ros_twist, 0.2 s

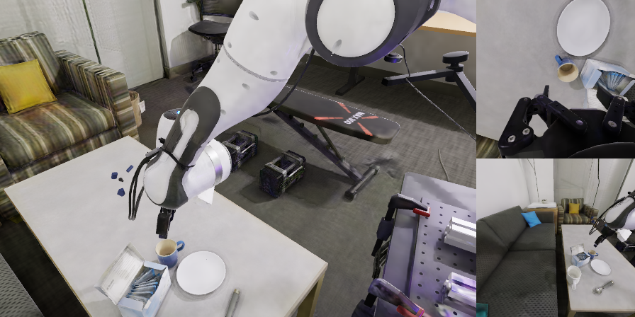R 695 83 164, 19 9 -98, -46 89 -1, 88. Camera 247 462 779, 42 -70 -58, -86 -51 0

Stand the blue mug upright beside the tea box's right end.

twist: {linear: {x: -0.002, y: -0.003, z: -0.001}, angular: {x: 0.00, y: 0.00, z: 0.00}}
gripper: {position: 0.088}
